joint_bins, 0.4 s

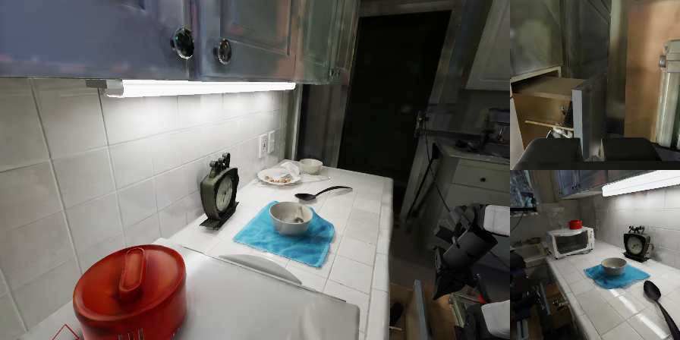R joints -74 59 39 -62 -15 15, 86 -107 163, 28 -6 -96, -96 -3 -28, 0. Camera 275 560 679, 44 -83 -34, -88 -48 3

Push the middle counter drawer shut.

122 163 104 185 88 130 0
